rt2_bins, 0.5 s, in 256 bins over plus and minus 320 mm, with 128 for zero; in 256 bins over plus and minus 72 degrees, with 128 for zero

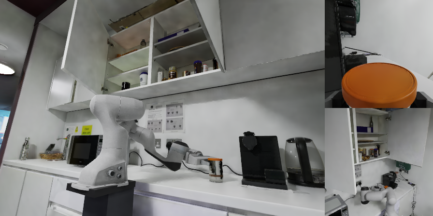R 413 -332 88, -37 -91 -20, -92 38 0, 72. Camera -517 -570 158, 82 51 25, 52 -85 3

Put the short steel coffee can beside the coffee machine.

0 128 128 128 128 128 128 43
